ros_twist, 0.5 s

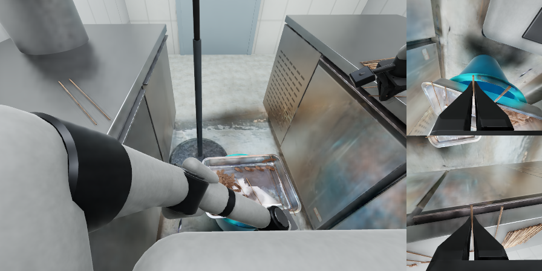R 509 -471 797, 13 -26 -96, 98 -8 16, 3. L 293 -205 377, 18 -16 -97, -25 95 -20, 2. Base. Camera 68 59 1094, 70 -1 -71, -1 -100 0

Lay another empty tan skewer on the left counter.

right_twist: {linear: {x: 0.001, y: -0.001, z: 0.005}, angular: {x: -0.01, y: 0.00, z: 0.01}}
right_gripper: {position: 0.000}
left_twist: {linear: {x: -0.010, y: -0.010, z: 0.024}, angular: {x: -0.03, y: 0.01, z: -0.01}}
left_gripper: {position: 0.000}
cmd_vel: {linear: {x: 0.000, y: 0.000}, angular: {z: 0.000}}
